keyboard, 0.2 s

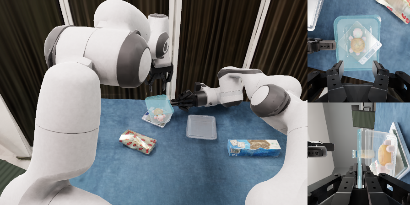R 92 731 847, -97 -1 -23, -1 100 -1, 7. L 13 646 856, 0 100 -1, -98 0 -22, 50. Camera 824, 0 65 76, 100 1 0

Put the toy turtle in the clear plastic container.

R> f2 s1 x7
